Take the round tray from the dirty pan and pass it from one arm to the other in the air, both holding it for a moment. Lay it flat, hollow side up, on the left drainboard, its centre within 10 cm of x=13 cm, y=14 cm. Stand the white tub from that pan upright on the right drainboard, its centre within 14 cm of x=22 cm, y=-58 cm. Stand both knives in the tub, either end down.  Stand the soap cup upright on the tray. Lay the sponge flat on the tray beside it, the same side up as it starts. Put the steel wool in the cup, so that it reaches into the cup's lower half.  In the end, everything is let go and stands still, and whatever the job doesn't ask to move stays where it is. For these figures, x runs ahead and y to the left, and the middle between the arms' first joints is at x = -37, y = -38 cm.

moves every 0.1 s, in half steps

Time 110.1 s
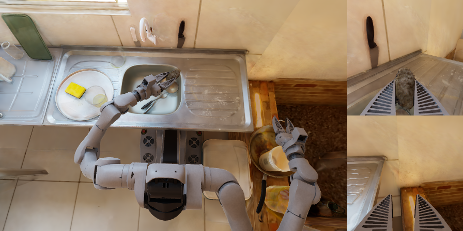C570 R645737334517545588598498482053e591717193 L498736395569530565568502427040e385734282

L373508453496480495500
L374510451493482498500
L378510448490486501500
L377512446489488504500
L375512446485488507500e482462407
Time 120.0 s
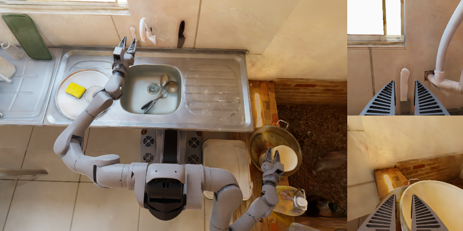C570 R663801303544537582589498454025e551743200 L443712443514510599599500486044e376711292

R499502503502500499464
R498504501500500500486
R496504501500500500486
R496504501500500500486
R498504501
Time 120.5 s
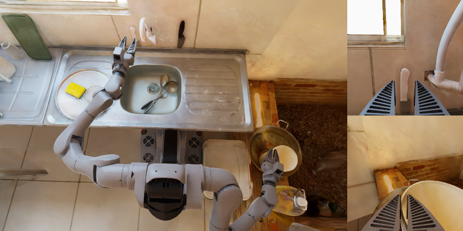C570 R663801303544536582589498454014e551743200 L443712443514510599599500486044e376711292

R498504501
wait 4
R500484500
R500466500
R501422497
R505388496500500500487
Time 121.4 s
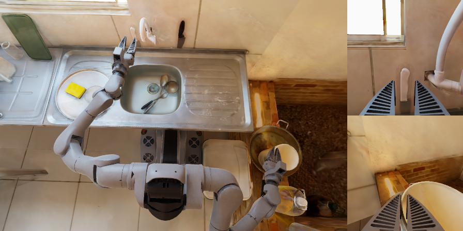C570 R663791304544536582589499454013e552740197 L443712443514510599599500486044e376711292

R499372504497498499488e519444449
R494372513497498499488e528442451
R485372532497494499490
R481378544497490499490
R474386561499486498490
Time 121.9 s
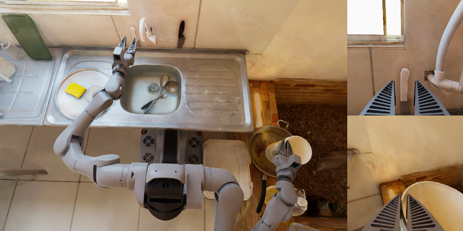C570 R660759311540536584590499457013e561729188 L443712443514510599599500486044e376711292

R471392573499486498490
R469398584499484498490
R465402592499482498490
R464402594499482498490
R464402596499482498490
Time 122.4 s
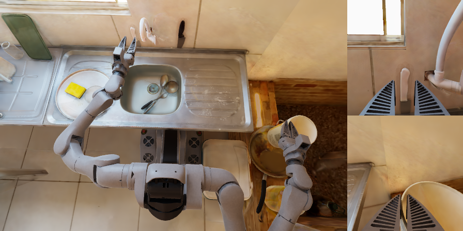C570 R653734331529537588595499469012e584722192 L443712443514510599599500486044e376711292

R464402596499482498490
R466402595499484498490
R457410594499482498490
R447414595499480498490
R430428588499478498490
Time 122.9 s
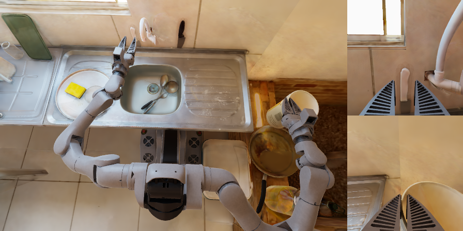C570 R642712354515537592599499484012e608712207 L443712443514510599599500486044e376711292

R418440584499476496490
R403458576501474496490
R393470571501474497490
R380482565501472497490
R375494562499472498490
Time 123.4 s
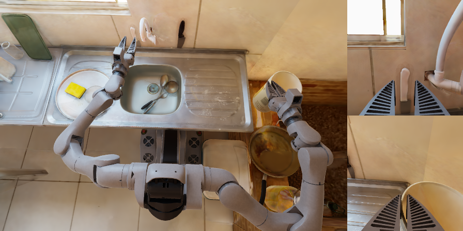C570 R617704371496537593600497506012e618705222 L443712443514510599599500486044e376711292

R369498558499472498490
R367498556501472497490
R369498556501472497490
R369496556501472497490
R369496556501472497490
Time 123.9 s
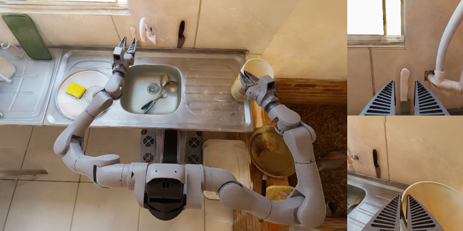C570 R586705385475537589596495529012e623700237 L443712443514510599599500486044e376711292

R369498556499472498490
R371498555499472498490
R370498553501470497490
R388498545501474497490
R406498539501480497490
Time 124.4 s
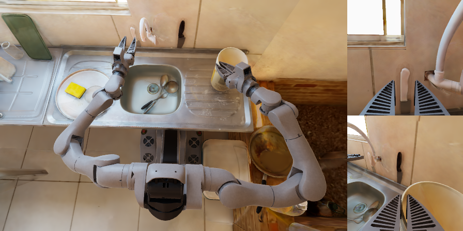C570 R557705397456538582587493549012e624694255 L443712443514510599599500486044e376711292

R441514526500488500490
R466526513500492500490
R487524506
R493512504
R494512502
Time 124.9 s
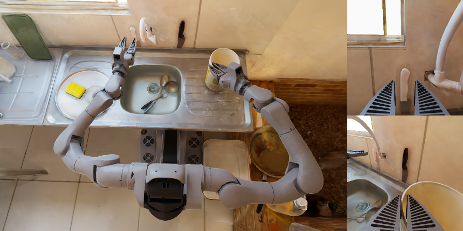C570 R551712400453539579584493553012e623695259 L443712443514510599599500486044e376711292

R496514499
R497510499
hold
hold
R496498499
R496498499
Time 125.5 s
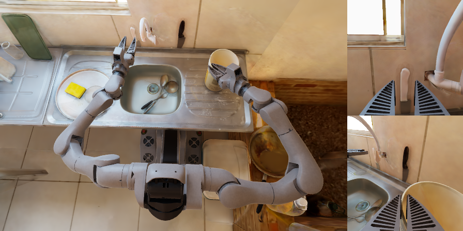C570 R551714400453538579584493553012e623696259 L443712443514510599599500486044e376711292

hold
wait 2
R500500500500500500532
R500500500500500500532
R500500500500500500526
R500500500500500500505
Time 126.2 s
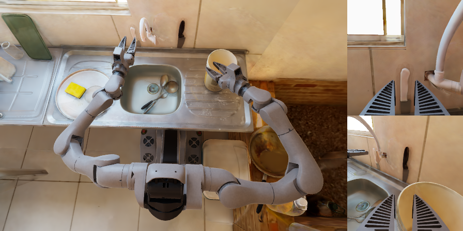C570 R551714400453538579584493554042e623695259 L443712443514510599599500486044e376711292

hold
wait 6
R500486500
R500470500
R501460502
R501460502
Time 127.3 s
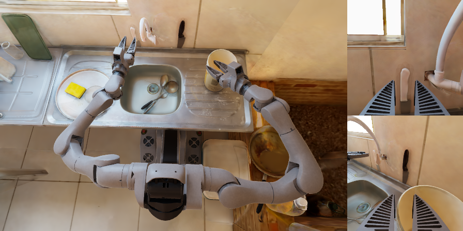C570 R551710399453539579584494554042e623695260 L443712443514510599599500486044e376711292

R499460503
R498446507
R494428513508504499500
R491416518513506500500
R475430521514506504500
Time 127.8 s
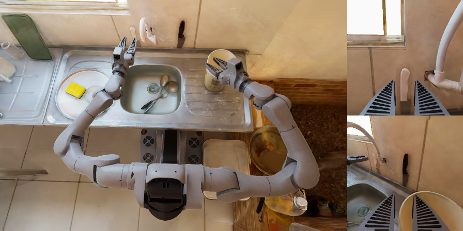C570 R549704401454538580586495551042e623698267 L443712443514510599599500486044e376711292

R464446525515508506500
R454456528516510505500
R451462529516510505500
R454460526516510505500
R459452524516508505500
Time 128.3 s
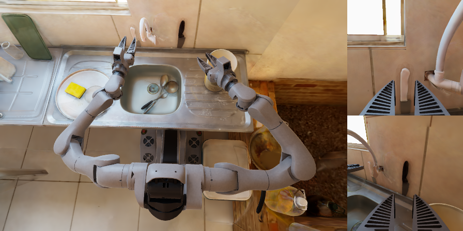C570 R538703407460530587590495543042e623701274 L443712443514510599599500486044e376711292

R463458521516508505500
R463456523516508505500e487534544
R455460530519510506500e464586575
R438462535520512510500
R425480546521514512500
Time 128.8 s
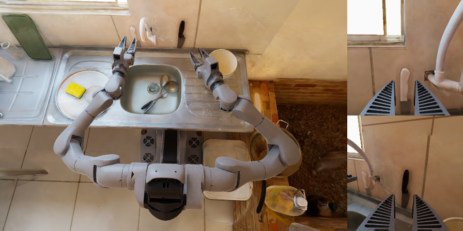C570 R528701415469517593594495532042e615716287 L443712443514510599599500486044e376711292

R424484559525516513500
R433494577528518514500
R446510591528520516500e371612542
R466520589523518513500e385592523
R475538578516512510500
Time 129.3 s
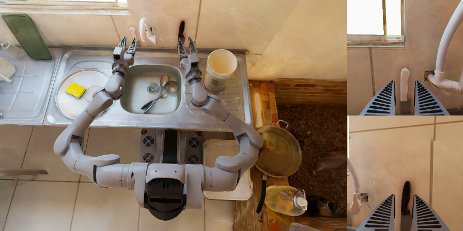C570 R517703436484492598599497516042e590740299 L443712443514510599599500486044e376711292

R489528556511508507500
R495518537508506504500e456526502
R497506518e473516501
R497508505
R503498501
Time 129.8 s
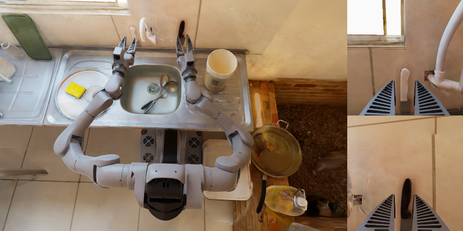C570 R515706442488487598599499512042e582745299 L443712443514510599599500486044e376711292

R505498503
R505498503
R505498503
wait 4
R499500515496504499500
R499500528492506501500
R495498548487510500500
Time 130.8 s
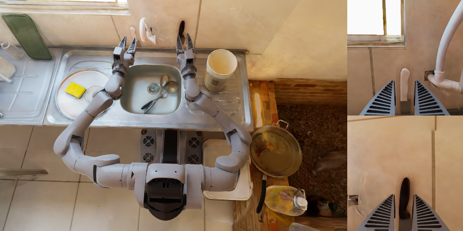C570 R516707446491491599600499509042e579744303 L443712443514510599599500486044e376711292

R493498561487512498500e429486553
R488492554493506498500e437490540
R488494542
R492498528
R495494518
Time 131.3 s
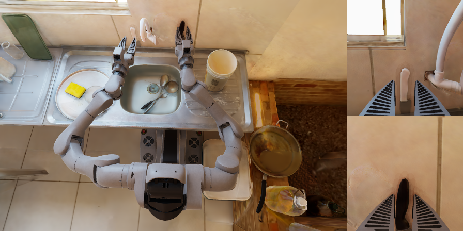C570 R515707457495496600600499505042e569741310 L443712443514510599599500486044e376711292

R494496513
R493498511e482502504
R493498504500500500460e484504501
R496504499498500501460
R497506499498500501473
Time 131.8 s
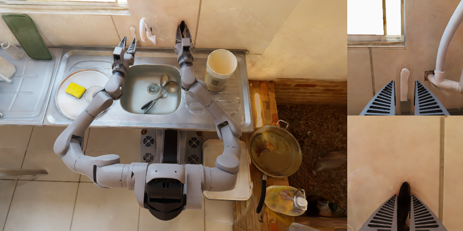C570 R515705459495495600600499505028e567741311 L443712443514510599599500486044e376711292

R498506501498500501473
R497506499498500501473
R497506499
R500506500
R498506501
R497504499
R498504501
R498504501
R498504501
R498504501
R498504501
R498504501
R498504501
R500504500
R500504500
R497488499
R497470499
R499424498
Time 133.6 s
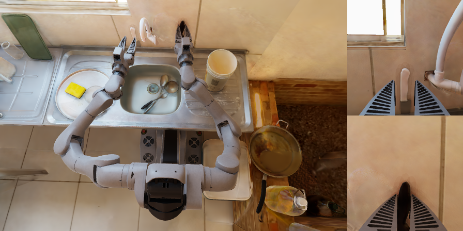C570 R514705458495499600600499505028e566739313 L443712443514510599599500486044e376711292

R501378496
R504332492509500501490e468452549
R504330488509498501490e461448549
R513362468511492501490
R531368452515490501490
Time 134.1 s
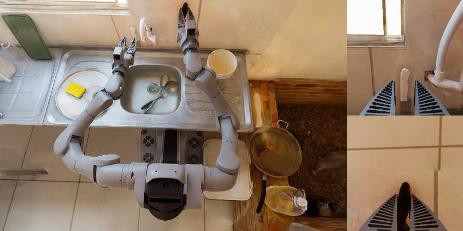C570 R516676456493495600600500507028e562730322 L443712443514510599599500486044e376711292

R550378446515490501490
R553382443515490501490e537480505
R561392436515490501490e542486499
R561408429513488500490
R572432424510490499490
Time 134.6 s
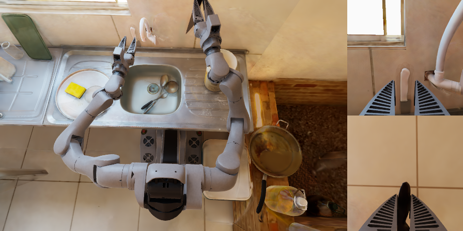C570 R532647439482483597598500518028e575726321 L443712443514510599599500486044e376711292

R581446421510492499490
R584472418506492500490
R590490416504492499490
R592504415504492499490
R592510415502494499490e584518416
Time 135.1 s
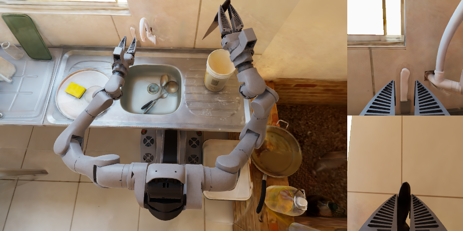C570 R555640416475477594597501526028e592728310 L443712443514510599599500486044e376711292

R588514416499494498490e580514411
R591510418501494497490
R576512431501494497490
R562516444499494498490e540508428
R545508464e535502440
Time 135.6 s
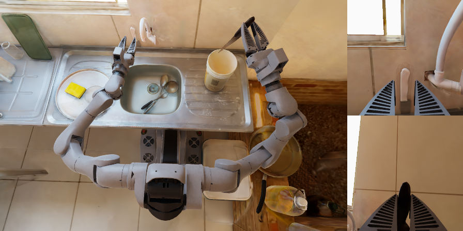C570 R574641398469477592595500531028e605730292 L443712443514510599599500486044e376711292

R529506478
R513500489
R505498496
R502496499
R502494499
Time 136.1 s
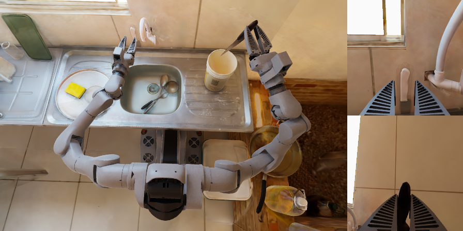C570 R576642396469477592595500532028e607731288 L443712443514510599599500486044e376711292

R502492499
R502492499
R502494499
R502494499
R502496499
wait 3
R501516497503498501490
R501534496
R500578494503498503490
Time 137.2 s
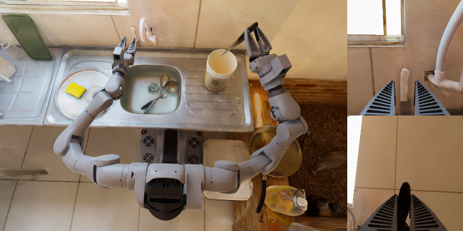C570 R577645395469474591595498532028e604736284 L443712443514510599599500486044e376711292

R501606489506500504490
R499628490506500506490
R500628487506498506490e418590373
R498632488506498506490e417570376
R500632487506498506490
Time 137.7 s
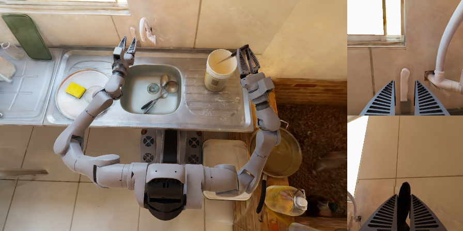C570 R577672392469466589595498532028e586756260 L443712443514510599599500486044e376711292

R504620488504498507490
R507608489504500507490
R504582492
R503562497
R501548497
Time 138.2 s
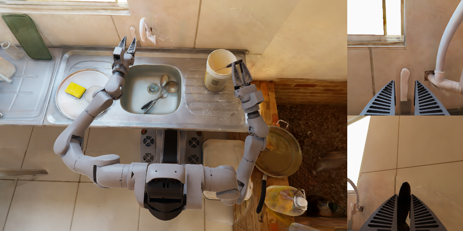C570 R578692391470462587595499532028e572762247 L443712443514510599599500486044e376711292

R499544498
R498540501
R498534501
R497520499
R497510499
